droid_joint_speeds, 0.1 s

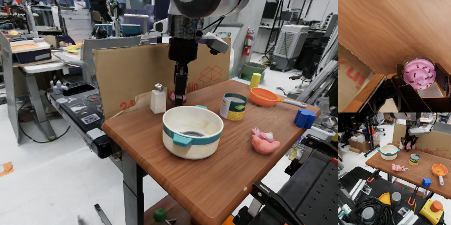R joints 2 40 6 -101 -7 141 -39, 654 81 29, 0 0 -100, -77 64 0, 50. Camera 268 428 264, 68 -55 -48, -60 -79 6

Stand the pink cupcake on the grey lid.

[0.00, -0.27, 0.02, -0.06, 0.04, -0.21, 0.07, 0.89]
